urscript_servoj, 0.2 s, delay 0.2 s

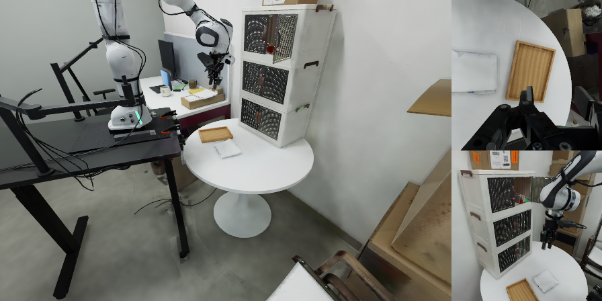R joints 4 2 -7 -137 21 127 -27, 449 38 418, -15 28 -95, -15 94 30, 52. Camera 124 -1101 755, 28 78 -56, 94 -34 0
servoj([0.0745, 0.0334, -0.1215, -2.3906, 0.3600, 2.2180, -0.4693])
rq_move(103)

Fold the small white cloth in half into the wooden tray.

servoj([0.0344, 0.1758, -0.1363, -2.3782, 0.4664, 2.3245, -0.6172])
